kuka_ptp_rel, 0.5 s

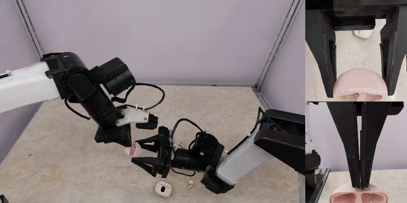R joints 59 115 40 85 -28 5, 173 45 189, 4 99 16, 100 -4 -1, 49. L joints -56 96 97 -72 13 34, 177 72 227, -2 -38 -92, -100 5 0, 0. Camera -146 -6 657, 75 2 -66, 3 -100 0

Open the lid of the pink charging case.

R: PTP_REL {A1 -0.13, A2 -0.04, A3 -0.05, A4 0.56, A5 -0.40, A6 0.04}
R: GRIP(38.1)
L: PTP_REL {A1 1.32, A2 -2.05, A3 3.36, A4 0.46, A5 2.99, A6 -0.17}
